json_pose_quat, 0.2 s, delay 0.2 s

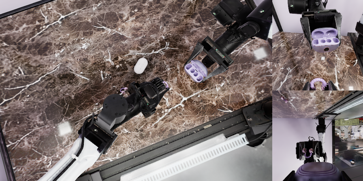R 213 -135 193, -32 89 -34, -94 -33 3, 65. L 206 -27 190, 20 -95 -23, -98 -21 -1, 27. Camera 126 91 766, 17 -7 -98, -37 -93 0
{"right": {"position": [0.213, -0.135, 0.193], "rotation": [0.324, -0.663, 0.479, 0.475], "gripper": 0.065}, "left": {"position": [0.206, -0.027, 0.190], "rotation": [0.388, 0.607, -0.496, 0.485], "gripper": 0.027}}

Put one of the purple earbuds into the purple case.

{"right": {"rotation": [0.325, -0.663, 0.479, 0.475], "gripper": 0.060}, "left": {"position": [0.206, -0.052, 0.225], "rotation": [0.420, 0.551, -0.483, 0.535], "gripper": 0.025}}
